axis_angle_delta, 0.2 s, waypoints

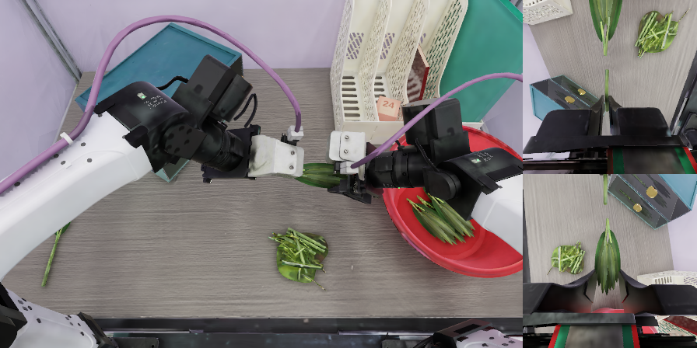R 290 -117 185, 27 79 -56, 94 -11 31, 43. L 294 56 214, 26 -43 -86, -94 8 -33, 6. Camera -7 4 707, 50 2 -86, 1 -100 -2

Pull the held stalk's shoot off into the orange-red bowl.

right position: -0.5 -0.3 0.6; rotation: 0.16 -0.66 0.73 1.5; gripper: 3.6
left rotation: -0.69 0.41 0.60 0.2; gripper: 0.1
